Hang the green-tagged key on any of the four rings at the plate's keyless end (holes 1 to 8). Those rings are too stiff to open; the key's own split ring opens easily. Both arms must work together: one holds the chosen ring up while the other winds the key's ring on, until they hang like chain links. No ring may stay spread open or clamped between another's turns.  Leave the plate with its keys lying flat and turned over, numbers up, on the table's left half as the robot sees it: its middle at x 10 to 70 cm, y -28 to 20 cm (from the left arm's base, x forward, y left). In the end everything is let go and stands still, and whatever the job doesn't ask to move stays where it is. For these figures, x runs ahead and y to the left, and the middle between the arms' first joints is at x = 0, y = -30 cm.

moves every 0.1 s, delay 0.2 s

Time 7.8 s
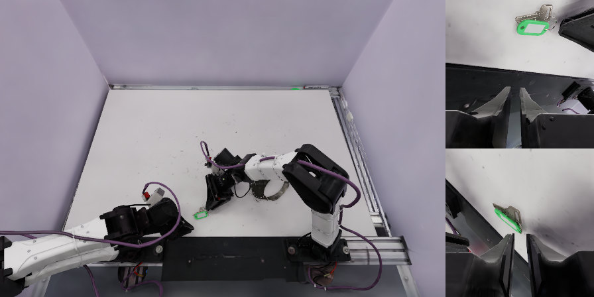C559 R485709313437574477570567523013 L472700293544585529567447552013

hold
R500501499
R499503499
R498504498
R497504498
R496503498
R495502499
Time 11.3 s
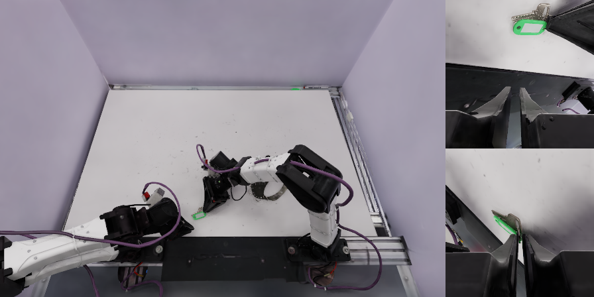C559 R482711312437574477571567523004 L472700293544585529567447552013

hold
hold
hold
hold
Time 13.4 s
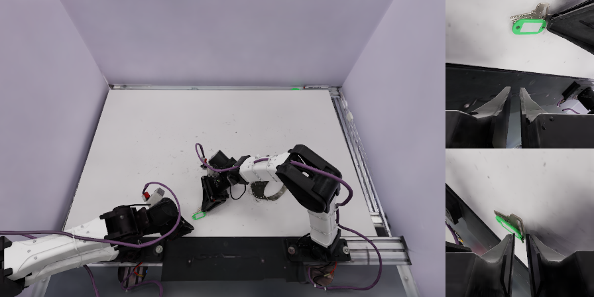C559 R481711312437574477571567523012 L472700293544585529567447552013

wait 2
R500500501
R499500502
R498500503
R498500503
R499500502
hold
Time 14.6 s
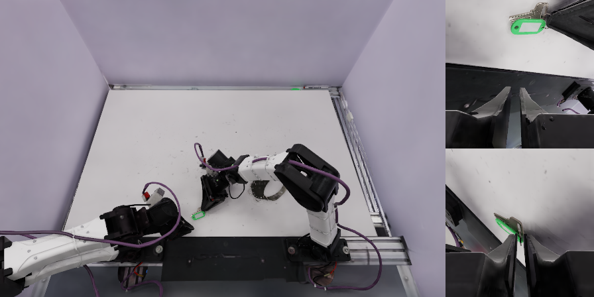C559 R481711313437574477571567523005 L472700293544585529567447552013

hold
hold
hold
hold
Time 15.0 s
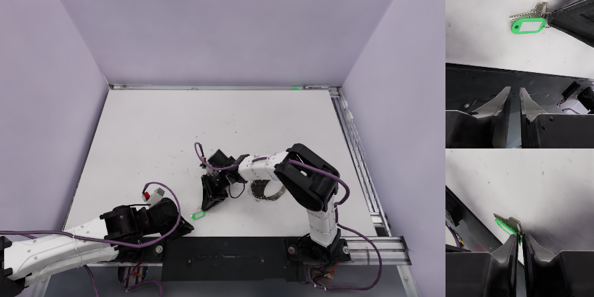C559 R481711313437574476571567523004 L472700293544585529567447552013

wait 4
R499499500503500494498
R499499499505500487498
R498498499508500481498
R499501498510500477498
R503505494510500473498
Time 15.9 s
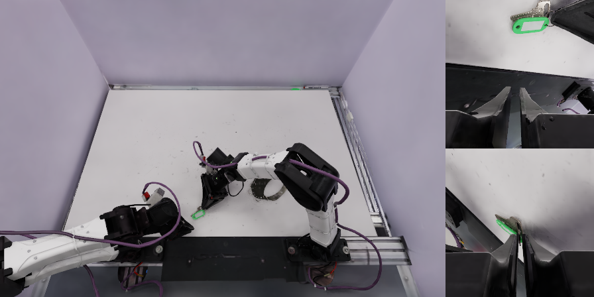C559 R480710314440577478573564523004 L472700293544585529567447552013

R508509494509501471498
R511509496509502469498
R513508497510503469498
R513507497510503469498
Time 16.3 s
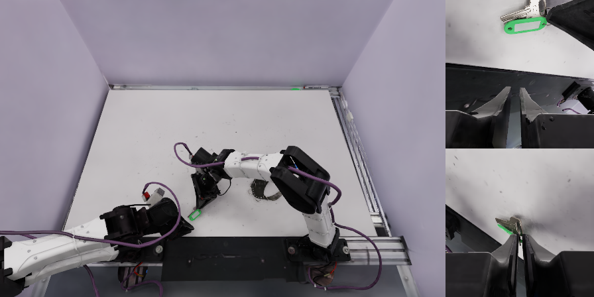C559 R476708314456588483583547530004 L472700293544585529567447552013

R514506496511503469498
R515506496511503469498
R516505497511503469498
R518504498509504475498
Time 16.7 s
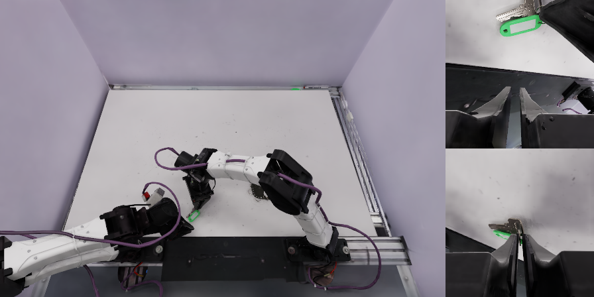C559 R475709314477597490591525534004 L472700293544585529567447552013

R519503499507504482498
R520502499505503487498
R516500499504503491498
R511500500504502493498
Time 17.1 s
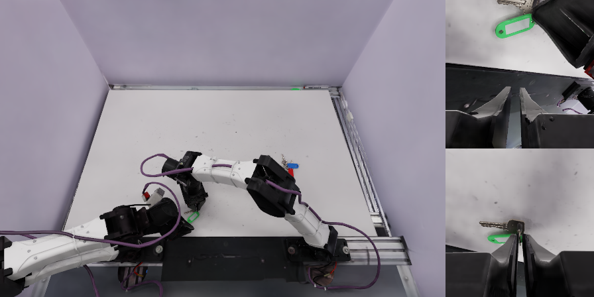C559 R475710312494600495593507535004 L472700293544585529567447552013

R508500501504502495498
R506500501504502496498
R504500501503501497498
hold
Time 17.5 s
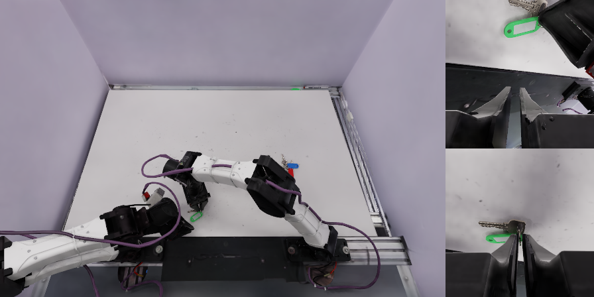C559 R478710313499600497594502533004 L472700293544585529567447552013

hold
hold
hold
hold
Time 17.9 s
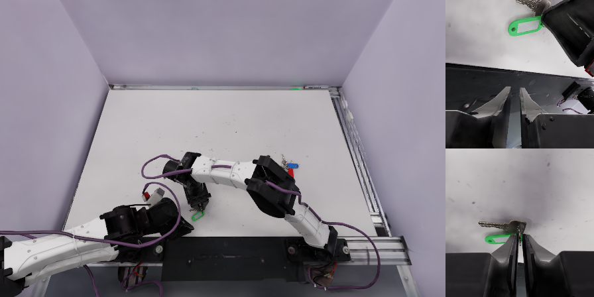C559 R479710313502600499595498532004 L472700293544585529567447552013

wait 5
R498500500
R498501500
R499502500
R499502500
R499502500
R499502500
R499502500499500501514
R499502500499500501507
R500502500499500501506
R500502500
R500502499
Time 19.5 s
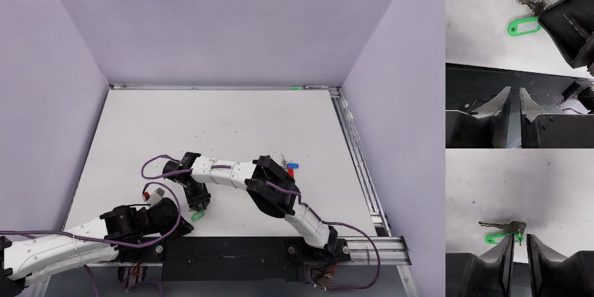C559 R479710313502600499595498532012 L472700293544585529567447552013

R501502498
R502502498
R502502499
R502501499
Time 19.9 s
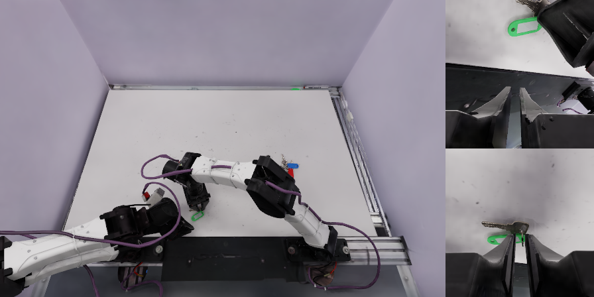C559 R478710313501600499595499532010 L472700293544585529567447552013

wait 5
R500500501498499499500
R500500502495498499500
R499501503493498499500
R498501504491498499500
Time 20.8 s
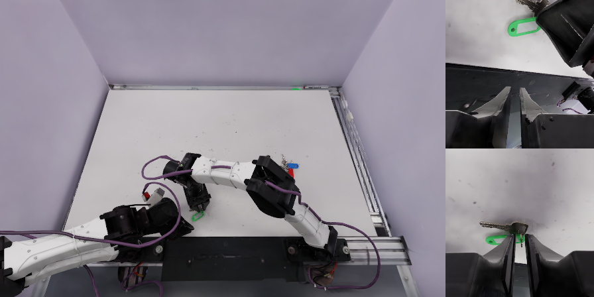C559 R478711312501600498594500533010 L472700293544585529567447552013

R500501505490498498500
R502500505490498498500
R503500504490498498500
R504499502490497497500
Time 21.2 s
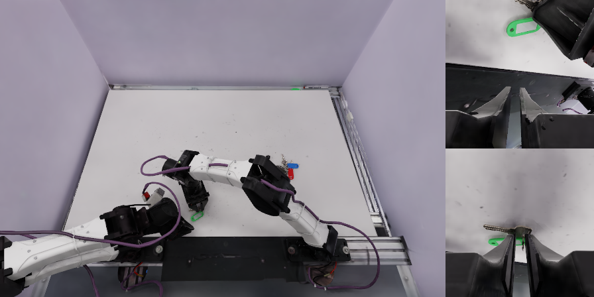C559 R477712313501600491593502536010 L472700293544585529567447552013

R504499502492498498500
R503498501494499498500
R505498500496500498500
R504498501497501498500
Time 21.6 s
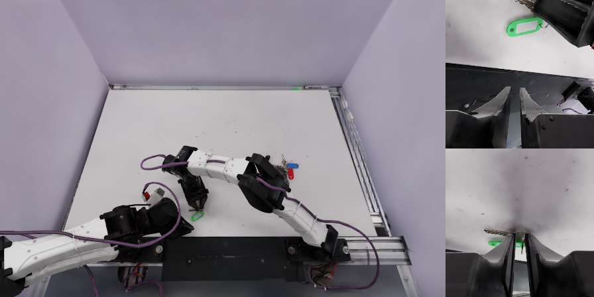C559 R477712314502599484592504538010 L472700293544585529567447552013

R503499502
R502499502
R502499503
R501499502
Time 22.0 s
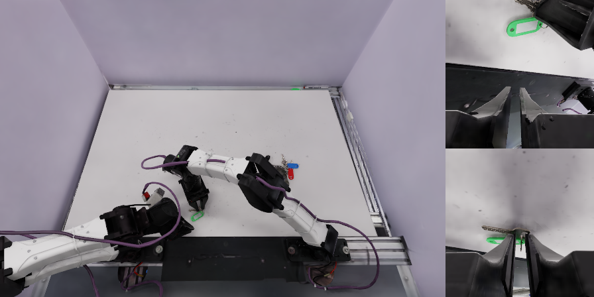C559 R477712313503598482592505538010 L472700293544585529567447552013

hold
hold
hold
hold
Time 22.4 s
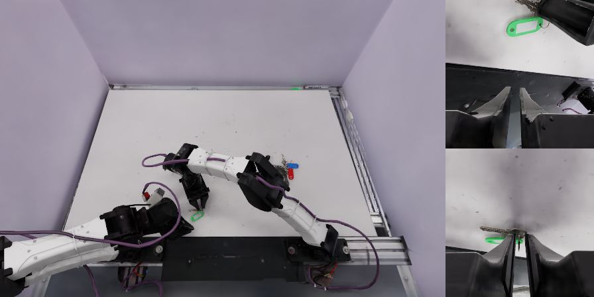C559 R478712314503598481593504537010 L472700293544585529567447552013

hold
R499500499
R499499497
R499499497
R499499498
R500499498
R500499498
R500499498
R500499498
R500499498
hold
R500499498
R501499497
R500498498
R499497499
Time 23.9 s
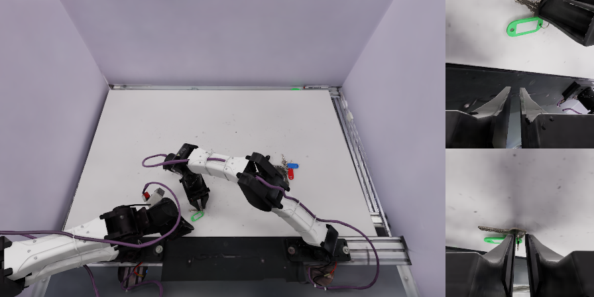C559 R478712314504598481593504537010 L472700293544585529567447552013

R497495500
R497495500
R497495501
R497495501
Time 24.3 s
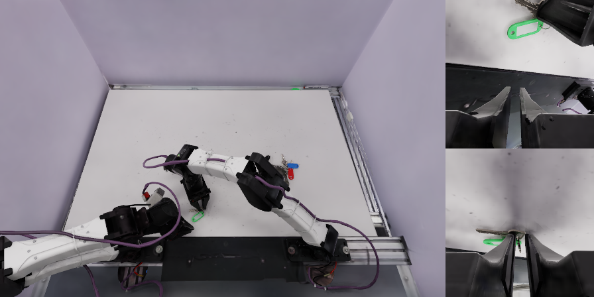C559 R479713313505598480593503537010 L472700293544585529567447552013

R497495501
R497495501
R497495500
R498496500
R499497500
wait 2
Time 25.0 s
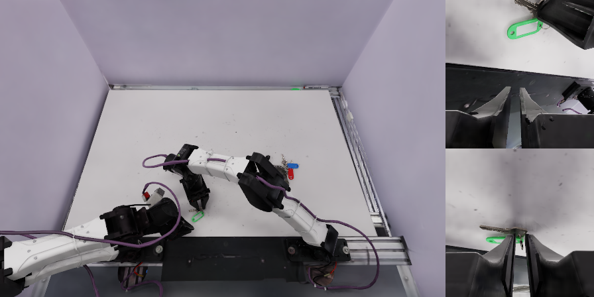C559 R478712313503598481593504537010 L472700293544585529567447552013

hold
hold
R501501500500500500490
R501501500500500500490
R501501500500500500495
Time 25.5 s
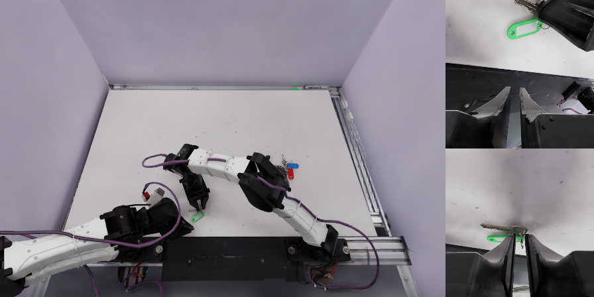C559 R478711313503598481593504537008 L472700293544585529567447552013

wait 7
R500495500
R500490500
R500486500
R499481501
R501467502503502502498
R503453504506503505498
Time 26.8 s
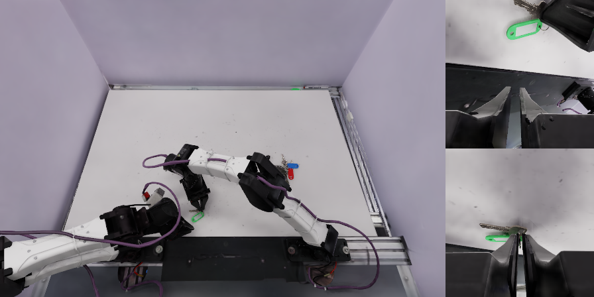C559 R478711313503598481593504537003 L472700293544585529567447552013

R505448504508505506498
R514448508511507507498 L498494504504506499500
R523457511513509507498 L496488507507512497500
R524472512511509505498 L495486508508514497500
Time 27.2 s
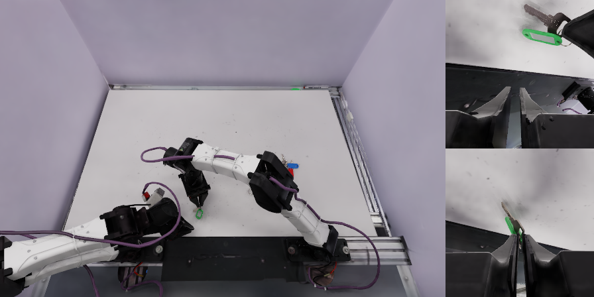C559 R478699314496599486593509535003 L472700293544585529567447552013

R525479520512509507498 L496483507510517496500
R525482529513510509498 L498482504510521497500
R528487531513509508498 L500480503510521496500
R530486533513509509498 L501477506512521495500
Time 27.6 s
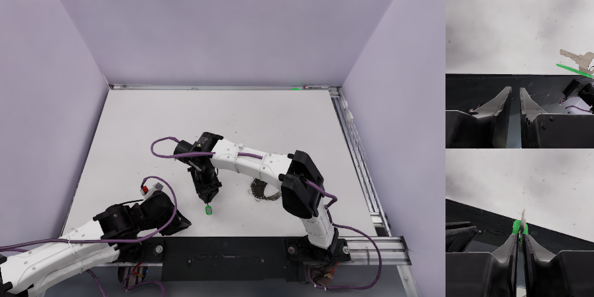C559 R486688314489599495595512530003 L470698296548582531570443543013

R528486534514508510498 L503476505513523494500
R528489531513507508498 L503477504512523494500
R530491532513506508498 L504476506513523493500
R531491534514505508498 L505477506513524493500
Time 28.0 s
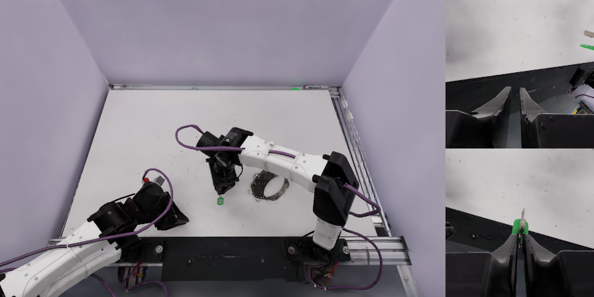C559 R498683319482598506596517522003 L468694299554579531574439528013

R530494532513504507498 L506479506512524493500
R532494534514505508498 L507480507513524493500
R531495535515505508498 L509478509515525492500
R530497534514505508498 L509478510516523491500
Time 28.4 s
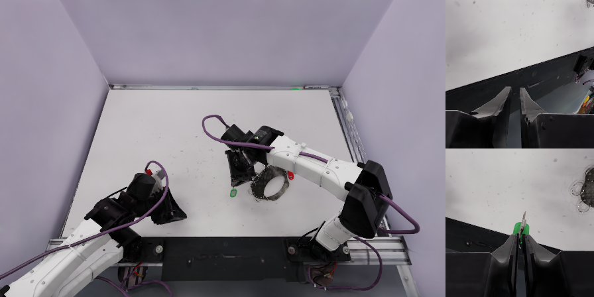C559 R509680325475595516596522516003 L467691301560575527575435512013

R531496535515505509498 L510478512517523490500
R530495536515504509498 L509479513517523490500
R528496534514504509498 L509481513516522490500
R528495535515503510498 L511481515517523490500
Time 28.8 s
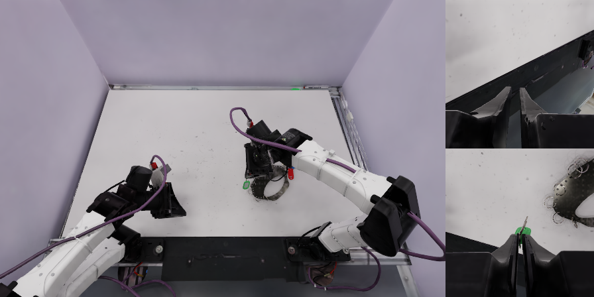C559 R521679332470591529595528511003 L468689303567571522573432495013

R528495535515503510498 L514481517517523490500
R527495533514502510498 L514481517517522490500
R528493535515502510498 L517481520518522489500
R527492536516502510498 L519481521519521489500
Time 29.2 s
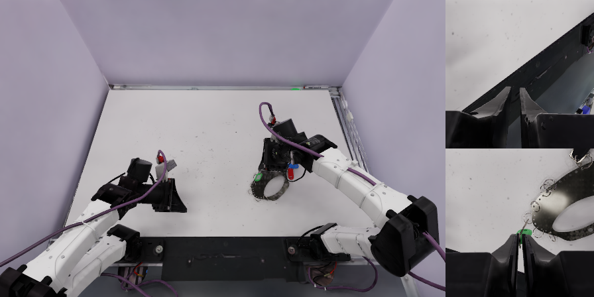C559 R534679339467585542594534506003 L469688306573567515568431477013

R526493534515502509498 L520481520518520489500
R528493535515502509498 L523481522518520489500
R529492536516501510498 L526481522518521488500
R528492535516501509498 L527481520517521488500
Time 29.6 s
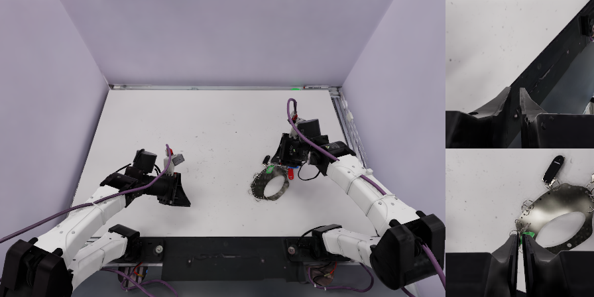C559 R545678346464577553591541502003 L472688311577563509561431461013

R529491536517501509498 L529481520518521488500
R529489536518501509498 L530481520518521488500
R529489536517500508498 L530482519517521488500
R531491537517501508498 L532482519516521488500
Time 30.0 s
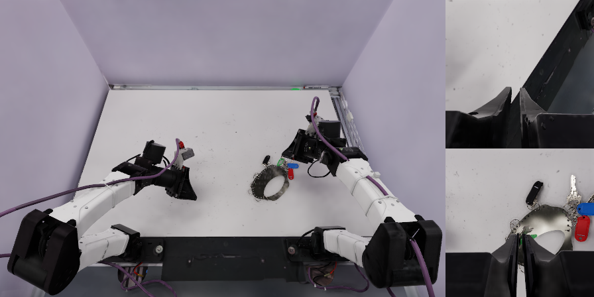C559 R556678353463568563587549499003 L478687316581559502551433446013

R531492537516501508498 L532482518516521488500
R530495535515501508498 L531482516516520488500
R520495527513499505498 L535483515517523488500
R508494520510497503498 L538483516517525488500
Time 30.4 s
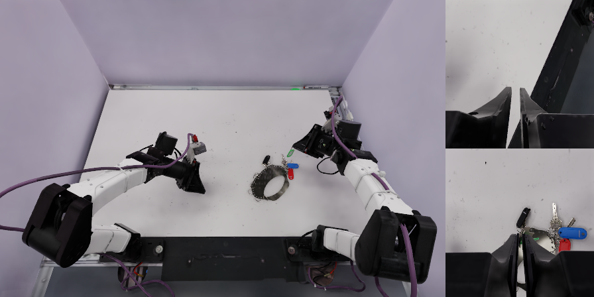C559 R567677361463557573583556499003 L486686322583556494538437432013

R500494514508496501498 L542484515518527487500
R500496511506496501498 L541485512518528487500
R501498510504497500498 L537487505517528487500
R501500509503497500498 L536488501516528487500
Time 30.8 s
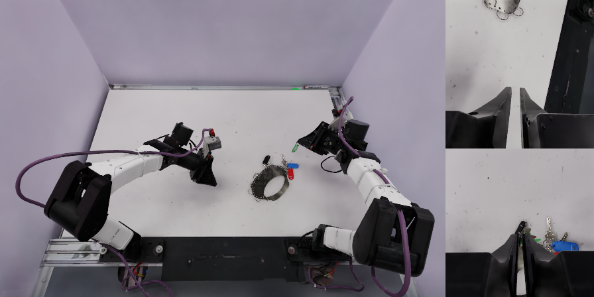C559 R570676364461551577581558502003 L496685328584552485519446418013

R502500507 L535493498516528488500
R502498506 L534497497515528488500
R502495505503500499498 L534503496515529489500
R502495504 L534506496514529489500
